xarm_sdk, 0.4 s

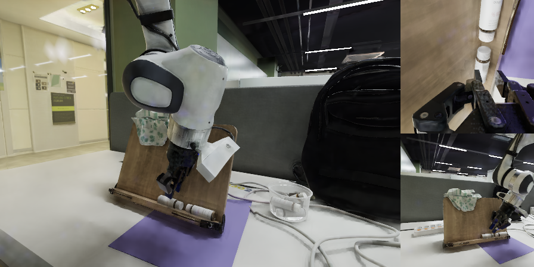R 490 -44 88, 26 39 -88, -96 6 -26, 27. Camera 85 -328 298, 88 45 -12, 46 -89 2
arm.set_servo_cartesian([490.2, -44.1, 87.7, -163.9, 23.3, -87.2])
arm.set_gripper_position(263)

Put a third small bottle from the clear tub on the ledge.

arm.set_servo_cartesian([468.9, -92.7, 148.6, -171.7, 19.2, -92.5])
arm.set_gripper_position(343)
